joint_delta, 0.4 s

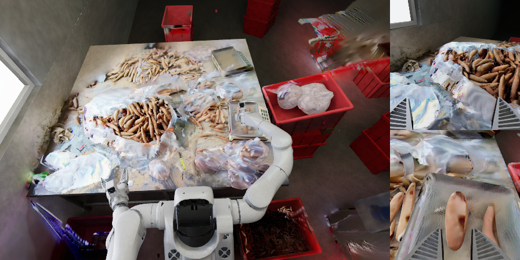R joints 42 -48 -116 -73 111 -24 -28, 774 -360 155, 66 -13 -74, 0 -99 17, 42. L joints 151 3 -34 -174 -44 4 25, 273 440 325, 84 40 -37, 44 -90 0, 119. Camera -169 -12 1364, 56 0 -83, -4 -100 -3

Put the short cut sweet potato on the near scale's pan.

R596438452367359428614501
